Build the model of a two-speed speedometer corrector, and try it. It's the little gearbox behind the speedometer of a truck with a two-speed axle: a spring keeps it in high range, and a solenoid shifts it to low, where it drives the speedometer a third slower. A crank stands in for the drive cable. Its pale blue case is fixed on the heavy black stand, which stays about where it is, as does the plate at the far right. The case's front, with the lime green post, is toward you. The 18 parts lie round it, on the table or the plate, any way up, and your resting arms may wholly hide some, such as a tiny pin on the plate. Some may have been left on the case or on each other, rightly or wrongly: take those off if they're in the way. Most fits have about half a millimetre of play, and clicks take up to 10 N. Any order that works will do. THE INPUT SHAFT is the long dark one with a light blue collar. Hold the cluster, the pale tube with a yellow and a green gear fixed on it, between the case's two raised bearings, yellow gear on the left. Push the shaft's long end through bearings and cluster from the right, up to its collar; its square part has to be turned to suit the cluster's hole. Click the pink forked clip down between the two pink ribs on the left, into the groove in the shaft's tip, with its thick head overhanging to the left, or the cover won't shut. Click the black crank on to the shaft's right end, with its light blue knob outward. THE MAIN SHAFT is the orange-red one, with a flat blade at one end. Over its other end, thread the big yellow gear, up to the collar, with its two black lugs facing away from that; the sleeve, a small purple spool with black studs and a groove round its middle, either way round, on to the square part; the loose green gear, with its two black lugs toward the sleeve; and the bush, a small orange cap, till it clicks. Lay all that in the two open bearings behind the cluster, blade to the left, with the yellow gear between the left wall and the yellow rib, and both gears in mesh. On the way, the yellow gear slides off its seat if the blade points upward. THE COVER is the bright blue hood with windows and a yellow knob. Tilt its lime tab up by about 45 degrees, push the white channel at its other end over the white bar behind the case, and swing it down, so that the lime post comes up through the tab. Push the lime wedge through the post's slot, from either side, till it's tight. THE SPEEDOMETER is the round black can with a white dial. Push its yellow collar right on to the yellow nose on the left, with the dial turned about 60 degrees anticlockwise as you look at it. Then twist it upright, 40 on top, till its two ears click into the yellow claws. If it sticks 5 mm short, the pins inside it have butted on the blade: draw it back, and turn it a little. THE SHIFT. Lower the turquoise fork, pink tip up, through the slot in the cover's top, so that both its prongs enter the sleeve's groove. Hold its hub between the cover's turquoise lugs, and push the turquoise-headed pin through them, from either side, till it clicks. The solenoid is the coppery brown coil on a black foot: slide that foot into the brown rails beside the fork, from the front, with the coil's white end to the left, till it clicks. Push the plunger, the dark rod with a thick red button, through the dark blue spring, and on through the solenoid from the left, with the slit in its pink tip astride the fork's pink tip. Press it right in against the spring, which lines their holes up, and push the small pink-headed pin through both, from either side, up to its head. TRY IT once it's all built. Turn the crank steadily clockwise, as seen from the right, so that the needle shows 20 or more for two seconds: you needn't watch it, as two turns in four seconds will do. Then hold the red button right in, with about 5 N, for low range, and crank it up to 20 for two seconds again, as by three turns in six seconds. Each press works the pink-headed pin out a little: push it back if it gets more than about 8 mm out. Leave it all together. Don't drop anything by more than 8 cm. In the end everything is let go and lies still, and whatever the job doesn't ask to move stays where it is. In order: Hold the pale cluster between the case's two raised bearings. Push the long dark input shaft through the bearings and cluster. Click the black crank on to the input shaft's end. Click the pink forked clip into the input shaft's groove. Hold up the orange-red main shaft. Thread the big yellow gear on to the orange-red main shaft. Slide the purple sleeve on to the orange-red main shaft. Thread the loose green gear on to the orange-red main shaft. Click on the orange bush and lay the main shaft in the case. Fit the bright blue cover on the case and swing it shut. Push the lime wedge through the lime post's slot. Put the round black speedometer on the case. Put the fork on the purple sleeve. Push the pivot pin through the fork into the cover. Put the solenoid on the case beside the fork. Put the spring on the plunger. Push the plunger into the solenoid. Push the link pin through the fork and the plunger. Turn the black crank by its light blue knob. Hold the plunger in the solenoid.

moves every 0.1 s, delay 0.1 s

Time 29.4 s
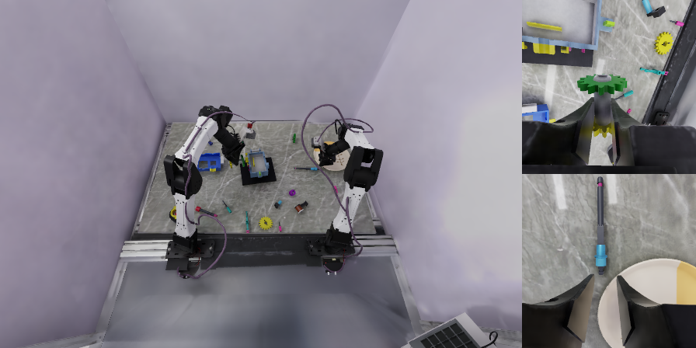C557 R576717410442582504507500600031 L476684388555582485522469408020

L500498500505507501490
L500498500503504501490
R501498501 L500497500502503501490
R501498501 L501497499502503501490
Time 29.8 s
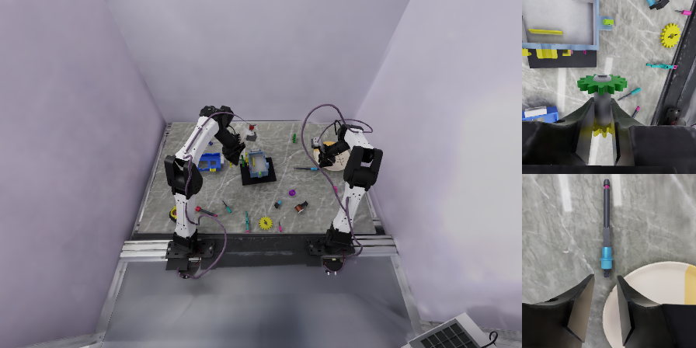C557 R576717410442581503507501600031 L476684389554583485518472406020

L501497499
L501499499
R501499501
hold
